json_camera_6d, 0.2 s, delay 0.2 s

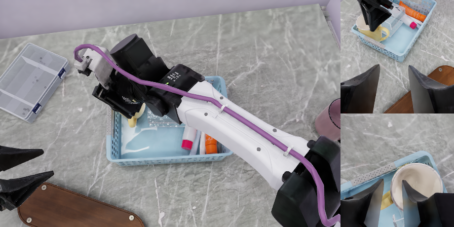R -124 -28 680, -68 2 73, 35 -87 35, 28. L -233 89 525, 81 -42 41, 56 77 -32, 44. Camera 743, 0 -39 -92
{"right": {"position": [-0.124, -0.028, 0.680], "rotation": [-0.643, -0.495, -0.585, 0.348, -0.869, 0.352], "gripper": 0.028}, "left": {"position": [-0.233, 0.089, 0.525], "rotation": [0.180, -0.488, -0.854, 0.556, 0.767, -0.321], "gripper": 0.044}}

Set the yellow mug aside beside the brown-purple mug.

{"right": {"position": [-0.126, -0.017, 0.703], "rotation": [-0.639, -0.483, -0.598, 0.325, -0.875, 0.359], "gripper": 0.028}, "left": {"position": [-0.232, 0.089, 0.525], "rotation": [0.179, -0.489, -0.854, 0.556, 0.766, -0.322], "gripper": 0.045}}
